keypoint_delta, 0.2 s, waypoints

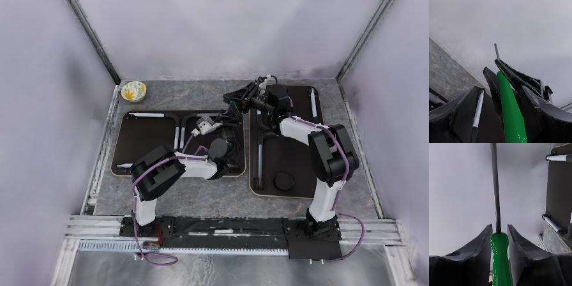R 25 699 572, -85 3 52, 1 100 -5, 17. L 19 692 512, -21 -16 96, 62 -79 0, 51. Camera 944, -3 88 47, 100 3 0

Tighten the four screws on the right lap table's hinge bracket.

R500498499502517502502483504 L501503501500505501504496501
